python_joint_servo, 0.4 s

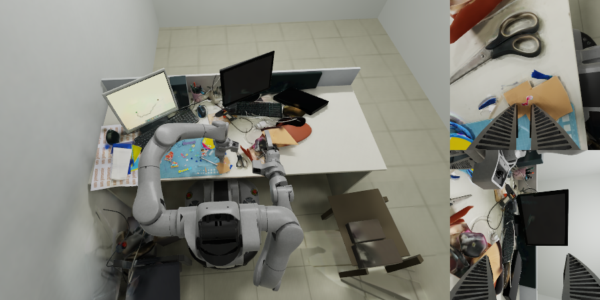R joints -126 13 10 -168 -82 16 56, 439 -240 286, 94 2 -33, 33 2 94, 119. L joints -12 7 119 -82 -50 51 -44, 482 -15 21, 0 0 -100, -98 18 0, 21. Camera -189 -26 1308, 50 -1 -87, -4 -100 -2
right.servo_j([-2.201, 0.225, 0.182, -2.939, -1.433, 0.277, 0.973])
right.gripper.move(0.119)
left.servo_j([-0.207, 0.115, 2.076, -1.437, -0.867, 0.893, -0.772])
left.gripper.move(0.021)

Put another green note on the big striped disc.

left.servo_j([-0.285, 0.233, 2.116, -1.534, -0.839, 0.834, -0.805])
left.gripper.move(0.015)
